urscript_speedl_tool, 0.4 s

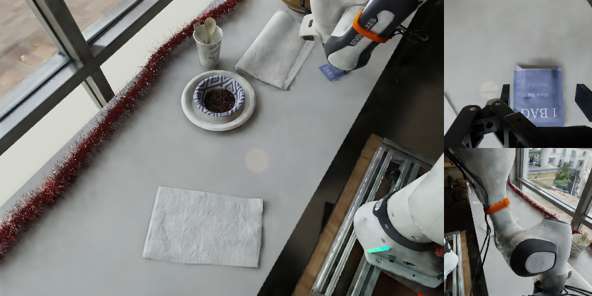R 363 710 660, 41 89 19, 43 0 -90, 73. Camera 750, -1 89 45, 100 1 0

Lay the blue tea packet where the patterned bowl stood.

speedl(in_tool([0.000, 0.000, 0.000, 0.00, 0.01, 0.00]), a=5)
rq_move(41)
